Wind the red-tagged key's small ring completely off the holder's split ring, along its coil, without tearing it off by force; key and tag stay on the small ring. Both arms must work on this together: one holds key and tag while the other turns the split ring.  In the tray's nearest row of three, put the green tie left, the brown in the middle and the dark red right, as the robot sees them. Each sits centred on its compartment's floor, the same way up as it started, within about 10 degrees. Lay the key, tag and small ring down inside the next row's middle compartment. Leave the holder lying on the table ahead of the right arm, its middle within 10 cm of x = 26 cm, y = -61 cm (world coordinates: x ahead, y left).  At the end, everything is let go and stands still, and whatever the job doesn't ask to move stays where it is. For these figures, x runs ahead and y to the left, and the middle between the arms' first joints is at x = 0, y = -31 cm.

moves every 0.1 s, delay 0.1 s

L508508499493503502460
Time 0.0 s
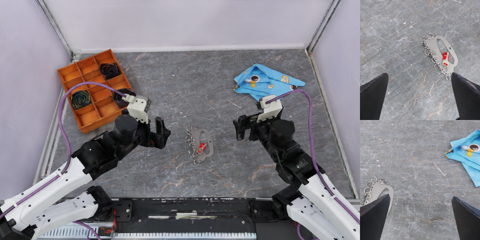C561 R548685362469526591595503531087 L473686353545546576589478460086

L516515498486507503460
L524521497481510505460
L528519496478511504461
L529516494478511502466
L529511493478511500483
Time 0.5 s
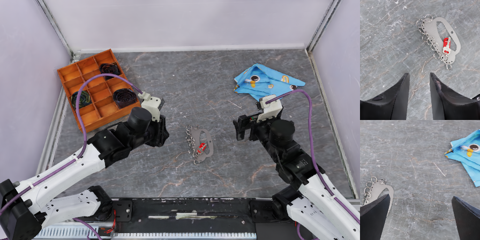C561 R548685362469526591595503531087 L479696352546564562588479457018

L529511493478510500500
L529514493477510501500
L528515491476511502500
L528515492476511502500
L527515492476511502500
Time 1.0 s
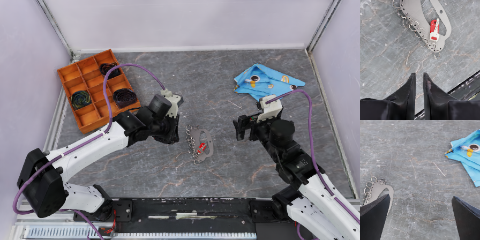C561 R548685362469526591595503531087 L489704351547581535584471454009

L525515492476511502500
L523517492478510502500
L521518494480510501500
L518519496487507500500
L515517499492505499500
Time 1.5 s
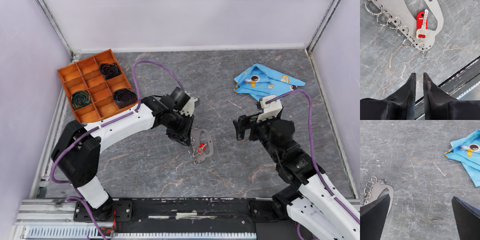C561 R548685362469526591595503531087 L498714350545589508581463455009

L513513501496503498500
L512505503499503496500
L513504505500503495500
L513503506501502495500
L512505505501502496500
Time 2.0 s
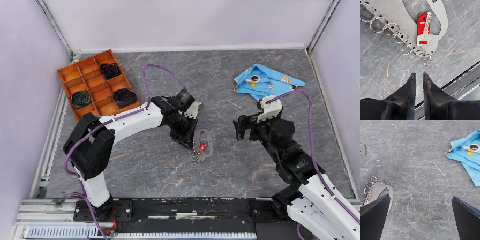C561 R548685362469526591595503531087 L500720350543590502581462456009

L511506504500502497500
L509507504500502497500
L509507503500502497500
L509506503500502497500
L508505502499502498500
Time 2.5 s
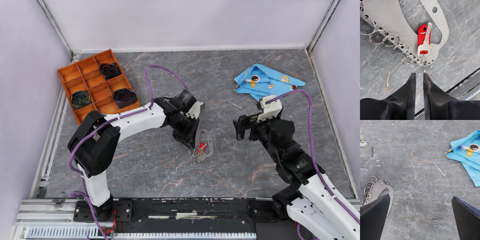C561 R548685362469526591595503531087 L502723352545589503581462455009

L506503500
L505501499
L506498500500502497500
L506497500500502497500
L506497500500502497500
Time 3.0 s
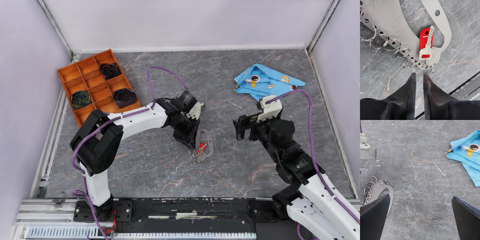C561 R548685362469526591595503531087 L503725352544590503581462455009

L505497499
L504497499
L503498500
L502498501
L502499501
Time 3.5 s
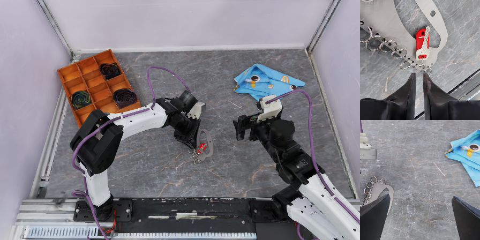C561 R548685362469526591595503531087 L504724352546589502579460455009

L501499501
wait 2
L504503500
L507506499
L507508498
L507509497500501500500
L506508498
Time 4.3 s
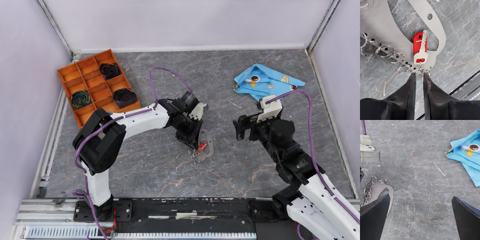C561 R548685362469526591595503531087 L506726352547588501578459453009

L505508499
L505509499
L505509499
L503508499
L502505499
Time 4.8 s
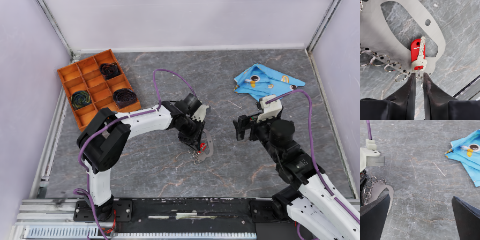C561 R548685362469526591595503531087 L508728352547588501578459452009

L500503499
L500502498
L499502498
L499502498
L499502498
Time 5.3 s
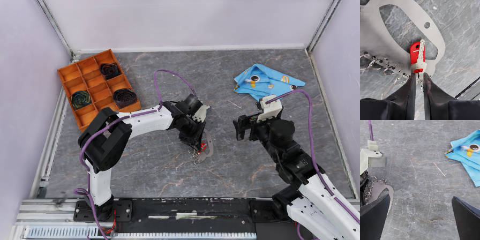C561 R548685362469526591595503531087 L508729352547588501577459451009

L498502498
L498502499
L498502499
L497502499
L497502499
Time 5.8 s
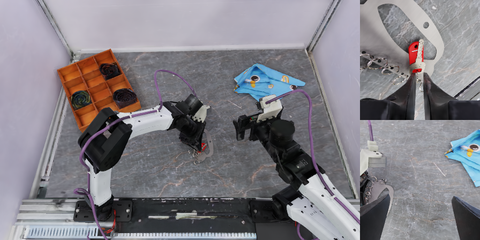C561 R548685362469526591595503531087 L508729352547588501578459453009

L497502499
L498502499
L498501500
hold
hold
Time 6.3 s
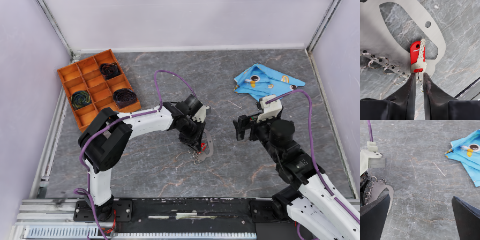C561 R548685362469526591595503531087 L508729352547588501578459453009

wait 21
L500500500500500501491
L500500500500500501491
hold
hold
hold
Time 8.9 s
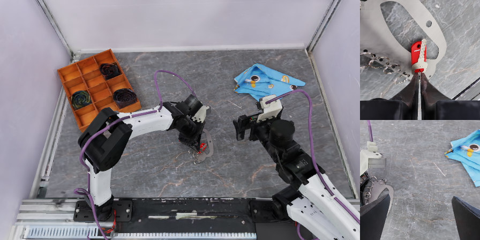C561 R548685362469526591595503531087 L508729352546589501578460453001

hold
hold
hold
hold
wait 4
L502500501
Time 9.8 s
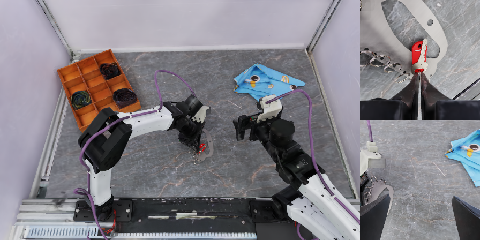C561 R548685362469526591595503531087 L507729351545589501579461453001

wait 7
R489504497502492501460 L501494501
R479508495504485502460 L500488503
R469511493506478503460 L499483504
R464506492509474504476 L496480505501499499499
R461499493512473506481 L491478506508498498499
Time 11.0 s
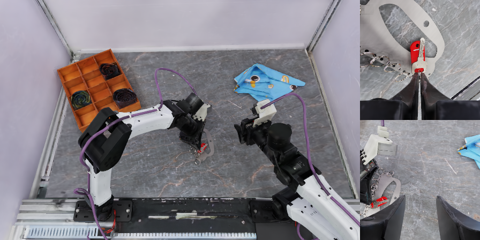C561 R543691359458527586590505543038 L509727353546589502579460453001

R460497494513472506493 L488475509515496496499
R461497495514472506500 L486470512522494494499
R462496495514472506500 L486468517527493492499
R464494496515473507500 L490469521530493491499
R464492497515473508500 L492471522530493491499
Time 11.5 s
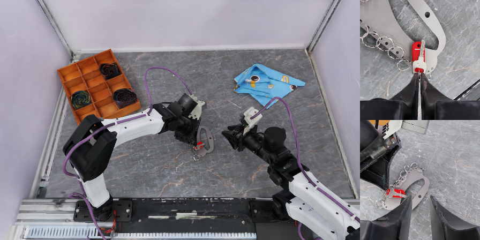C561 R530698356431520570572506569025 L504721354549585518579466450001

R465494502514480507500 L492472524531492491499
R465496507513488506500 L492471525532492491499
R467497512513494505500 L492469526533492491499
R469496515513497505500 L493467526533492490499
R482489516512500505500 L493466527533492490499
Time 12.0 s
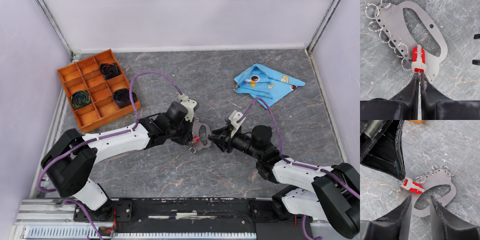C561 R518708357418518554556507583025 L501716359552572546581475446001

R491480515512502505500 L492465526534492490499
R495472512512502506500 L492463526534492489499
R496474510510502505500 L491462525534491489499
R496480508508501504500 L491459526535491488499
R497483507507501503500 L491458525535491488499
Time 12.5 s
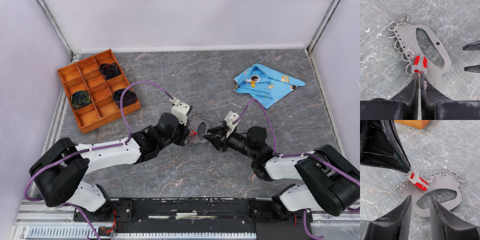C561 R515708359417513555556504583025 L498712364553551568583487445001

R497485506506501502500 L493461521528492490499
R497489505504501501500 L493461519526492489499
R498493503 L493464517524493490499
R499496502 L490471514523493491499
L491479510517494494499
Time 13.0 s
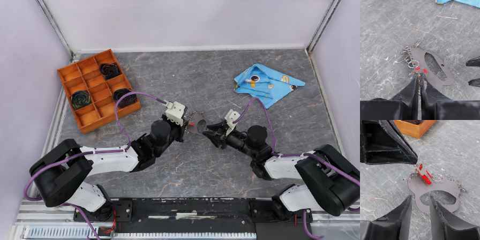C561 R514704361418508556557501582025 L497704370552525582585495448001

L491479509516495494499
L491477509516495494499
L490479508517495494499
L489481508517494494499
L489482507515495495499
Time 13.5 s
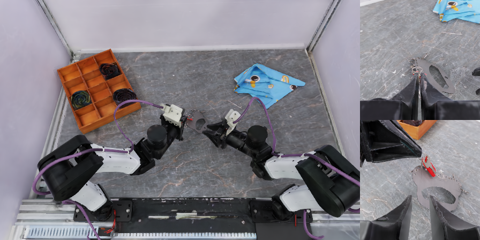C561 R514704361418508557557501582025 L496702373550511586586500450001

L490481505512496495499
L491482503509497495499
L491485502506497496499
R500502499 L491490501504497497499
R500502499 L490493501503497498499
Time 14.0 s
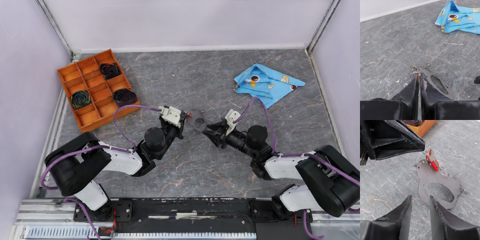C561 R514704361418508557557501582025 L496699374549502587587501451001

L492493501503497498499
L494493501503498498499
L497493501502499498499
L498495500
L500496500
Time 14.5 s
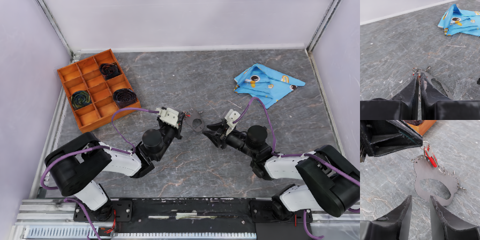C561 R514704361418508557557501582025 L494698374547499588588501453001

L500497500
hold
hold
hold
L500502500
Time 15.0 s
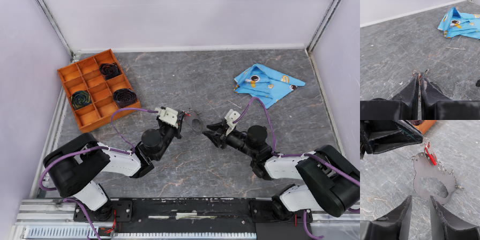C561 R514704361418508557557501582025 L494696374547498588588501453001

L500502500
L500502500
L500502500
L500502500
hold
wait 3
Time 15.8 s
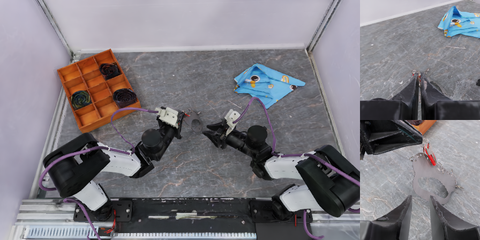C561 R514704361418508557557501582025 L494697374547499588588501453001

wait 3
R497500497500506500500 L500500501500506500499
R493500494500512500500 L500500501500512500499
R491501492500518500500 L500500500500518500499
R495504494498523500500 L504501495500523500499
R502508499497528500500 L509502491500527500499
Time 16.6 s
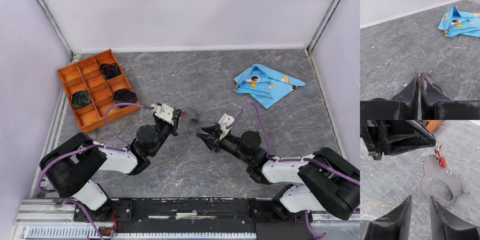C561 R508702357420506560560499580025 L491696377552498585585501448001

R505508502497530500500 L512503489499529500499
R507508504498530500500 L512502488499528500499
R507506506498528500500 L512502487499526499499
R506500508499525502500 L513502487498524499499
R506494510500519503500 L513501488498518499499
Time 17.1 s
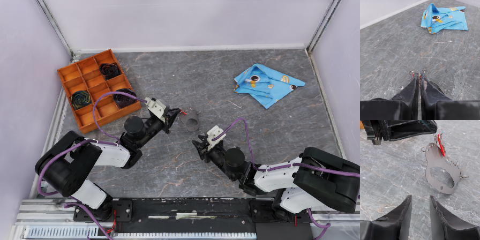C561 R505705352438510578578497563025 L491697377571499570570502429001

R505497508500517503500 L513501490498517499499
R503500505500516502500 L512501493498516499499
R499502501499516501500 L509500497499516499499
R498499501500514502500 L509501498498515499499
R502498504500512503500 L509502497498512499499
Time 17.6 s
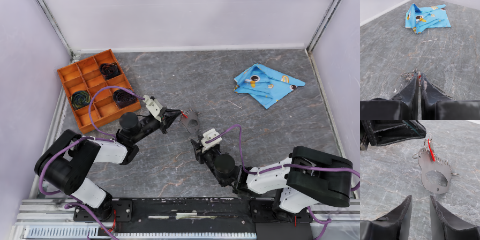C561 R504704352451508587587497550025 L492697376582499558558502418001

R505501506499509501500 L510501496498509499499
R505502505499506501500 L509502497498506499499
R502501504499504501500 L507501499498504499499
R501502503 L507501500498503499499
R500502502 L505501500499502499499
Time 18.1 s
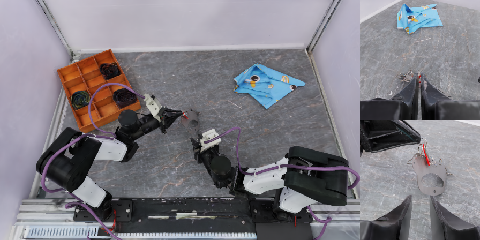C561 R505703353457507590590498543025 L493697375586499552552501414001

R500503502 L503501500
R500503501 L502500499
R500502500 L502498500
L501497500
L500497501
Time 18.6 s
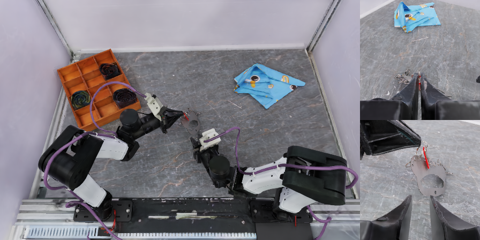C561 R505704353459508591591499541025 L494698375586500551551499414001

L500497501
hold
hold
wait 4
R497502504503502494500
R495505507506505488500
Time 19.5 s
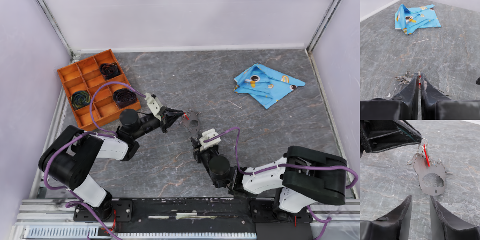C561 R505704353459508591591498541025 L494697375586498551551500414001

R493507509509507483500
R493506509510507480500
R494501509512508480500
R495498510512508481500
R495499510512509480500
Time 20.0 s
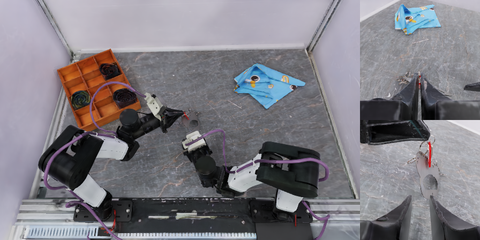C561 R501708357467509594591476534025 L494697375586498551551500414001

R496500510512509479500
R496499510512509479500
R497499509512509479500
R498497512509506485500
R499495515506504491500
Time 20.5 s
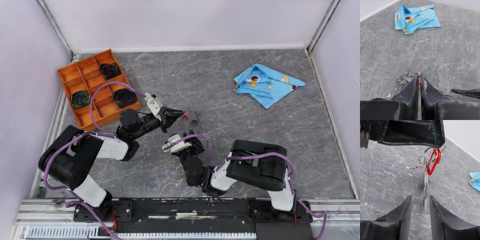C561 R498711362478503598584450521025 L494697375586498551551500414001

R500493517504502496500
R499494517503501498500
R500497517
R499500511
R498500509
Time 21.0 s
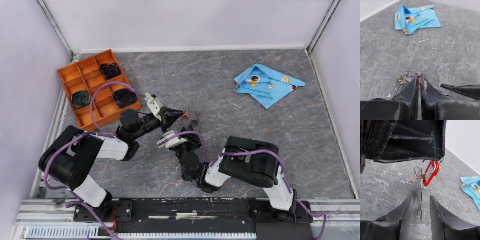C561 R497710367482500598582445515025 L494697375586498551551500414001

R497500509
R497500511
R497500512
R497502510
R497503507500497498500
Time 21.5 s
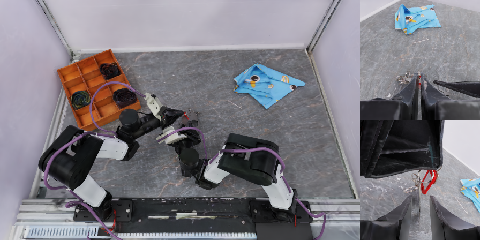C561 R497709370483499598583446514025 L494697375586498551551500414001

R498504504499497497500
R498504503499498497500
R499503502500498497500
R499502502
R499502502
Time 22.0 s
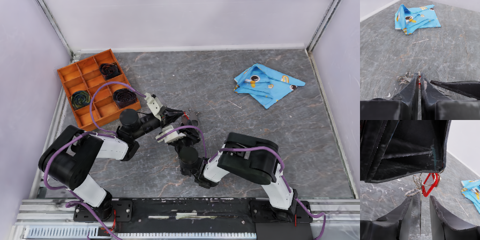C561 R496709371482500598582445515025 L494697375586498551551500414001

R500502502
hold
hold
hold
hold
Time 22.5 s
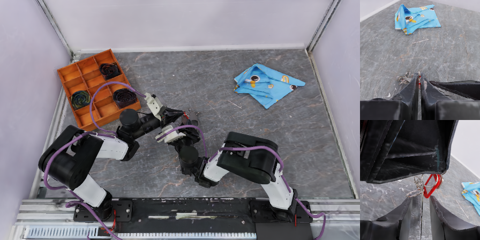C561 R496710372480500598581444516025 L494697375586498551551500414001

hold
R501500499500500500486
R501501499500500500486
R501501499499500500490
hold
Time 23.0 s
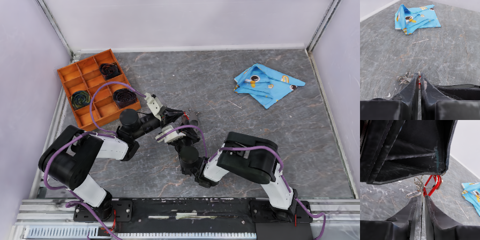C561 R496709372480500598581444516011 L494697375586498551551500414001

R501502499
hold
hold
hold
hold
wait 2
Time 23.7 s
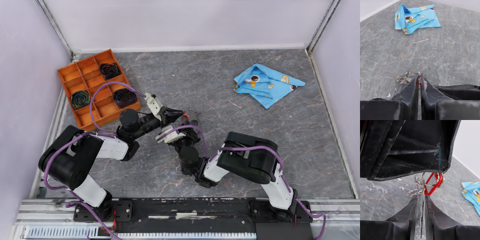C561 R496710371480501598581443517011 L494697375586498551551500414001

R500497500501500501489
R500497500501500501489
R500497500
R499497500
R499497500
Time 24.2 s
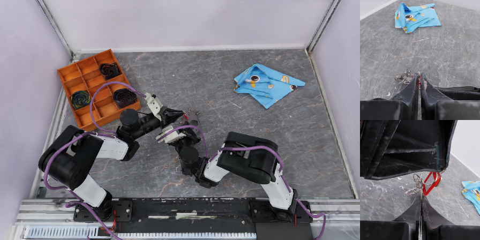C561 R496711371480501598581443517002 L494697375586499551551499414001

R499497500
R499497500
R499497500
R499497500
R499497500
R499498500
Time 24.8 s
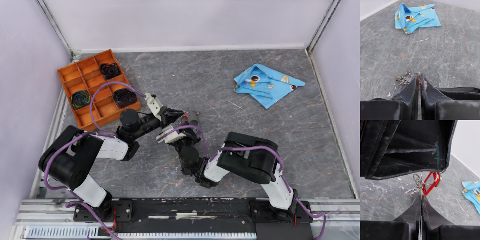C561 R496710371480501598581444517002 L494697375586499551551500414001

hold
hold
hold
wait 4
R502499500497494498499
R506499500493487496499
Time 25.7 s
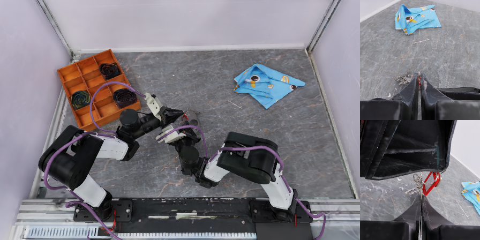C561 R496710371480500598581444517002 L494697375586498551551500414001

R509499500490481494499
R510500501488479493499
R503504498489483494499
R497508494491487495499 L499504499
R494509491493492497499 L499506498
